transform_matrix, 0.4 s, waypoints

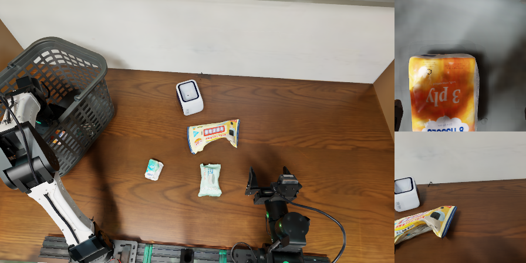R 241 -229 185, 99 11 -8, 10 -99 -8, 98. L 391 528 73, 9 26 -96, 98 -19 4, 91. Camera 1 -30 847, 48 2 -88, 7 -100 1
right matrix: 0.083 0.102 0.991 0.241 -0.071 -0.992 0.108 -0.229 0.994 -0.080 -0.075 0.185; gripper: 0.098
left matrix: 0.175 0.981 0.087 0.391 0.947 -0.192 0.259 0.528 0.271 0.037 -0.962 0.073; gripper: 0.091

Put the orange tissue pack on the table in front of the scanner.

left matrix: 0.188 0.982 0.034 0.381 0.954 -0.190 0.231 0.525 0.233 -0.011 -0.972 0.042; gripper: 0.071
